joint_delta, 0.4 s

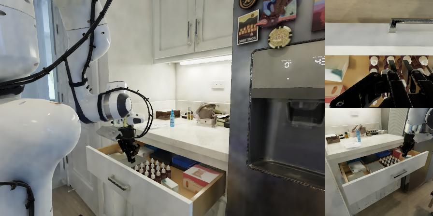R joints 12 -2 -10 -156 -18 164 40, 446 22 -39, 18 -7 -98, 38 93 1, 15. Camera -183 -369 278, 93 36 -12, 36 -93 0

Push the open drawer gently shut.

R519595526465191605866485
